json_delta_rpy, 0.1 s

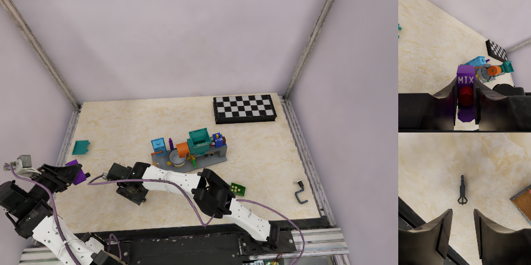R 202 175 60, 17 30 -94, 87 -49 1, 39. L 241 358 267, 95 -25 -18, -7 -75 66, 24. Camera -131 -43 983, 56 -3 -83, -6 -100 0

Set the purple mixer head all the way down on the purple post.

{"right": {"position": {"x": 1.0, "y": 2.9, "z": -5.0}, "rotation": {"roll": 0.0, "pitch": -0.3, "yaw": 0.2}, "grip": 0.42}, "left": {"position": {"x": -0.1, "y": 0.6, "z": 0.2}, "rotation": {"roll": 0.1, "pitch": -0.1, "yaw": 0.1}, "grip": 0.00}}
